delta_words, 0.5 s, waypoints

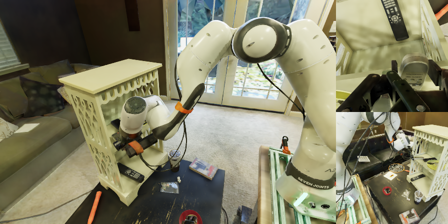R -227 551 606, -32 87 39, -76 2 -65, 45. Camera 968, -2 52 86, 100 4 0

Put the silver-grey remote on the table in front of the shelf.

R left 5 up 1 near 2 tipnear 1 ccw 2 tipleft 1 close 44
